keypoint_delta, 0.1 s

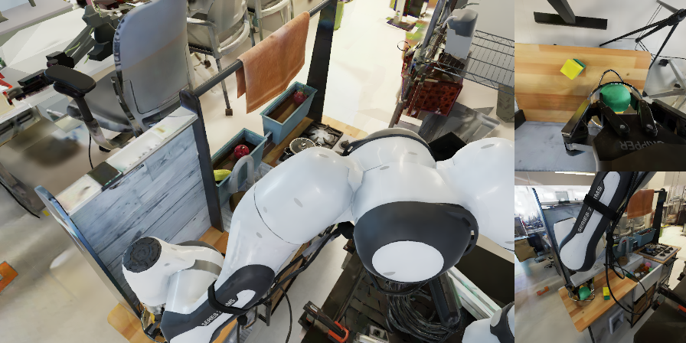R -198 869 285, 0 100 0, -51 0 -86, 57. Camera 933, 0 74 67, 100 0 0

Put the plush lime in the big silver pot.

R500499501479501465520501534
